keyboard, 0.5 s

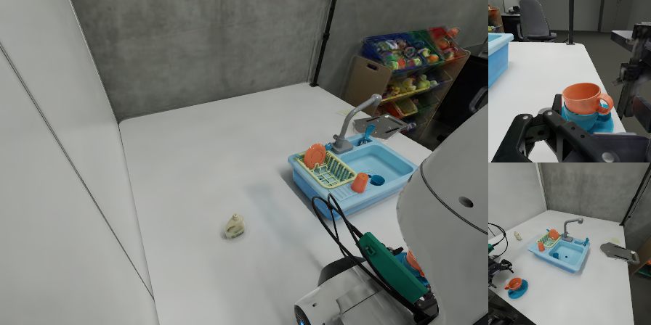R 422 556 268, 90 17 41, 42 -1 -91, 84. Camera 640, 1 66 75, 100 -2 0

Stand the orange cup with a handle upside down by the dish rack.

> d10 f11 w8 q1
